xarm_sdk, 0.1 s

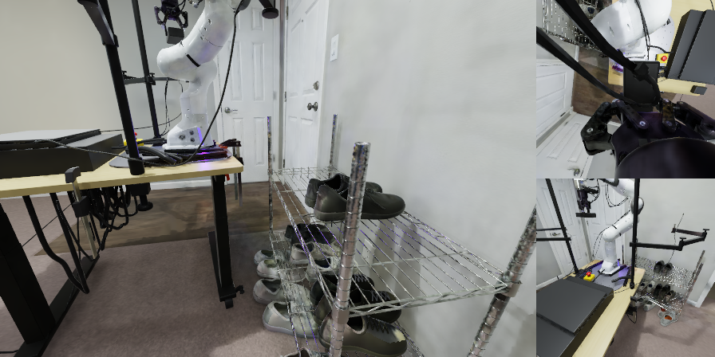R -42 186 540, 2 2 -100, -99 -13 -2, 66. Camera -47 -1039 217, 34 88 -33, 93 -36 -1
arm.set_servo_cartesian([-42.3, 185.9, 540.3, -178.7, 1.1, -82.4])
arm.set_gripper_position(639)

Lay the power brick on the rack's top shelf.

arm.set_servo_cartesian([20.9, 193.2, 547.0, -180.1, 0.1, -100.1])
arm.set_gripper_position(252)
